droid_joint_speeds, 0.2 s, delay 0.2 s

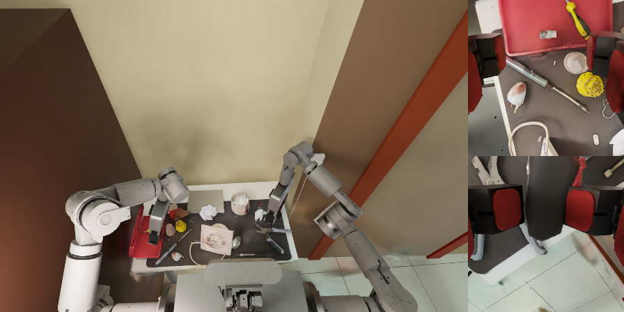R joints -19 94 -144 45 -132 100 -17, 518 -220 80, 3 -1 -100, 83 -56 3, 9. L joints 140 -100 48 76 41 74 -136, 420 352 147, 3 27 -96, 98 -20 -3, 106. Camera -114 32 1259, 66 -3 -75, -3 -100 1

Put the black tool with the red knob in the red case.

[0.07, 0.05, 0.05, 0.31, 0.22, 0.21, -0.32, 1.00, -0.30, 0.15, -0.62, 0.23, 0.15, 0.09, 1.33, 0.00]
